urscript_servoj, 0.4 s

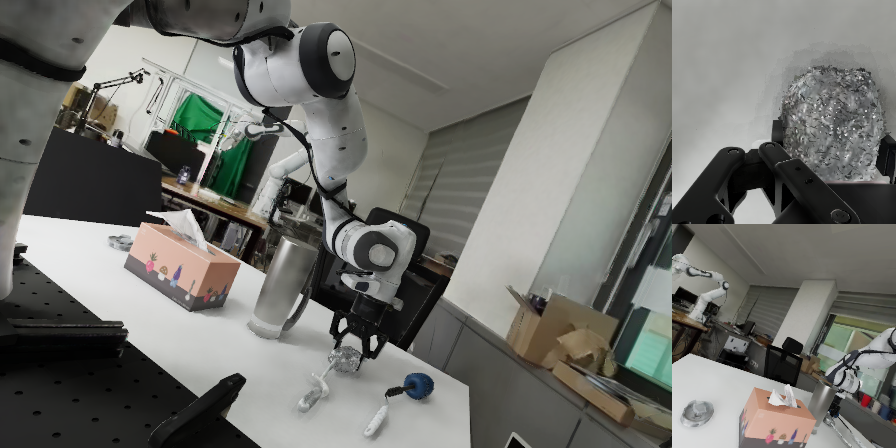R joints -5 65 -17 -77 25 138 146, 677 -234 19, 0 0 -100, 4 -100 0, 59. Camera -148 -456 341, 90 43 -4, 41 -82 40
servoj([-0.0903, 1.1264, -0.2991, -1.3492, 0.4394, 2.4140, 2.5456])
rq_move(76)

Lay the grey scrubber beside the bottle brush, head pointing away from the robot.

servoj([-0.0907, 1.1257, -0.2995, -1.3490, 0.4396, 2.4073, 2.5456])
rq_move(0)
